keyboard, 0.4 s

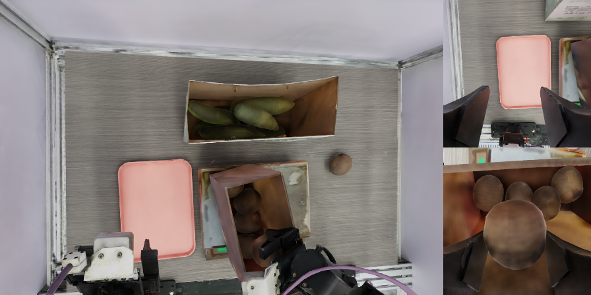R 204 563 -229, -47 88 -1, -18 -9 98, 65. L -85 472 -170, 0 75 66, 100 0 0, 65. Camera 852, 17 99 -1, 99 -17 0

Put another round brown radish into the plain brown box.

R> a2 f12 k1 l2 x40
